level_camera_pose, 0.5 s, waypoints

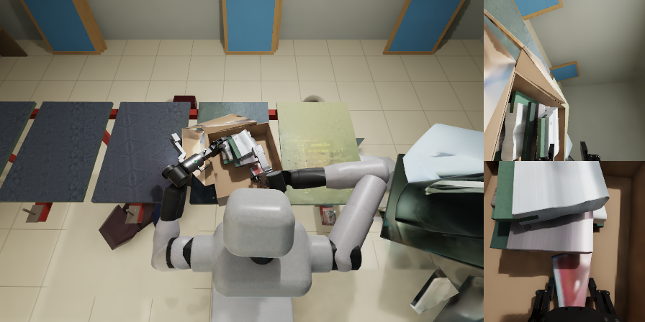R 72 1061 504, -18 85 50, 94 0 33, 52. L -87 918 589, 66 25 71, 26 -96 10, 40. Camera 1099, -1 88 48, 100 1 0
R518765376482585550594500533052 L478729397566525571526404510040

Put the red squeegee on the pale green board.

R532736373485585551596500527011 L478729397566525571526404510039
